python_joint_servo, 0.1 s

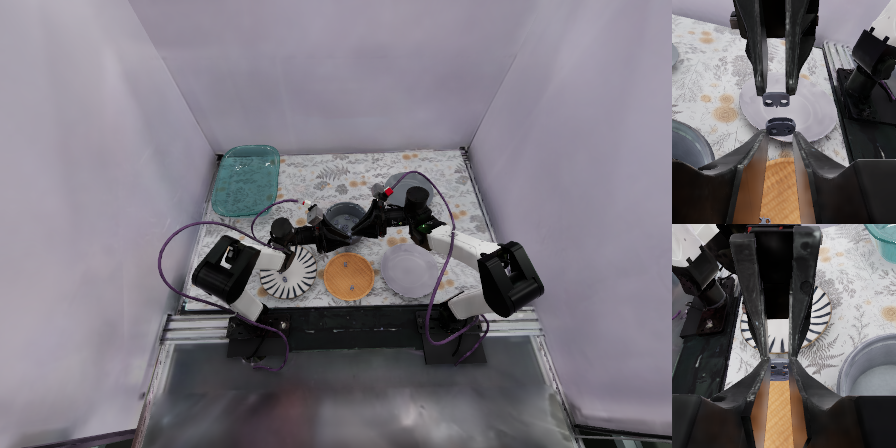R joints 27 81 41 33 -65 9, 235 -10 214, -3 100 -7, 96 1 -27, 15. L joints -28 91 25 77 60 -22, 222 15 176, 4 -100 8, -97 -2 23, 20. Camera -179 38 941, 51 1 -86, -2 -100 -2
right.servo_j([0.463, 1.422, 0.717, 0.573, -1.129, 0.151])
right.gripper.move(0.015)
left.servo_j([-0.485, 1.586, 0.432, 1.343, 1.054, -0.392])
left.gripper.move(0.020)

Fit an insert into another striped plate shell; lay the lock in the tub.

right.servo_j([0.471, 1.429, 0.678, 0.614, -1.124, 0.154])
right.gripper.move(0.000)
left.servo_j([-0.485, 1.586, 0.432, 1.345, 1.054, -0.392])
left.gripper.move(0.000)
